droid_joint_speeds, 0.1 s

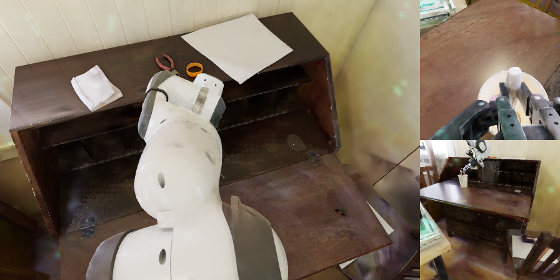R joints 30 38 -21 -87 35 79 20, 472 243 119, -70 28 -66, 33 94 5, 19. Camera 197 69 837, 55 9 -83, 15 -99 0

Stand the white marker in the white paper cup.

[-0.04, -0.01, 0.05, -0.01, -0.02, 0.02, 0.01, 1.00]
